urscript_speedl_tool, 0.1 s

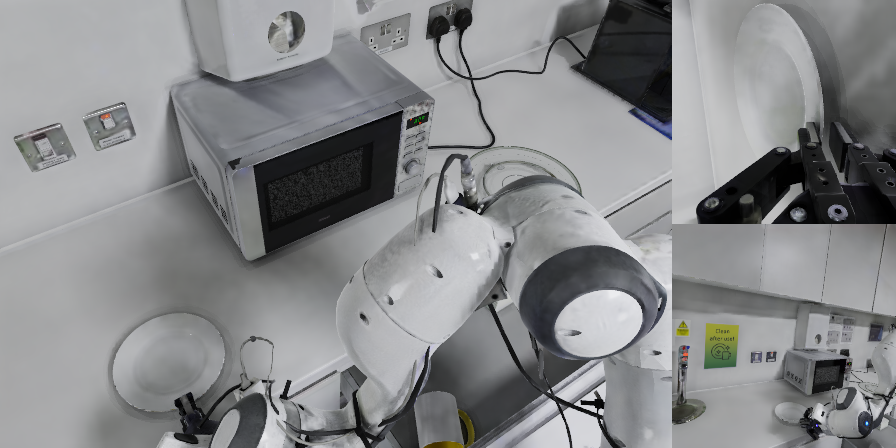R -240 850 390, -46 53 71, 27 85 -45, 15. Camera 869, 0 73 68, 100 0 0

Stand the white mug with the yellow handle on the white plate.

speedl(in_tool([0.013, 0.005, -0.133, -0.04, 0.02, 0.05]), a=5)
rq_move(187)
